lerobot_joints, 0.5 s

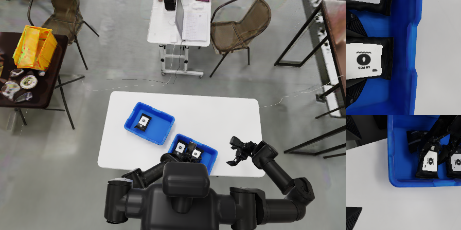R joints -13 -67 40 -98 -18 27 51, 308 -325 135, -2 41 -91, 92 -35 -18, 104. L joints -18 7 -59 -74 51 33 29, 322 -118 30, 39 -37 -84, -41 -89 20, 69. Camera 23 33 1507, 37 2 -93, 6 -100 1
{"right_j1.pos": -13.4, "right_j2.pos": -66.7, "right_j3.pos": 40.1, "right_j4.pos": -97.7, "right_j5.pos": -17.8, "right_j6.pos": 26.6, "right_j7.pos": 50.6, "right_grip.pos": 100, "left_j1.pos": -18.4, "left_j2.pos": 6.5, "left_j3.pos": -58.9, "left_j4.pos": -74.2, "left_j5.pos": 50.8, "left_j6.pos": 33.4, "left_j7.pos": 28.7, "left_grip.pos": 67}

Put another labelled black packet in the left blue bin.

{"right_j1.pos": -13.4, "right_j2.pos": -66.7, "right_j3.pos": 40.1, "right_j4.pos": -97.7, "right_j5.pos": -17.8, "right_j6.pos": 26.6, "right_j7.pos": 50.6, "right_grip.pos": 100, "left_j1.pos": -17.8, "left_j2.pos": 18.7, "left_j3.pos": -51.8, "left_j4.pos": -100.7, "left_j5.pos": 63.2, "left_j6.pos": 47.1, "left_j7.pos": 41.2, "left_grip.pos": 42}
